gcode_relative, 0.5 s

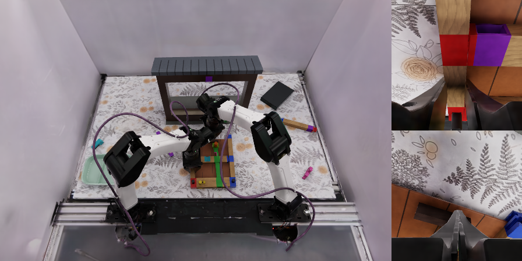R 342 -36 30, 19 9 -98, 40 -92 -1, 0. L 181 59 23, 8 1 -100, 4 -100 0, 20. Camera -179 23 949, 51 2 -86, 0 -100 -2

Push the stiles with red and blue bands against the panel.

T1 G91 G1 X-1.8 Y-0.3 Z-1.3
T2 G91 G1 X0.0 Y0.0 Z0.0 A0.3 B0.0 C0.0 S0.0
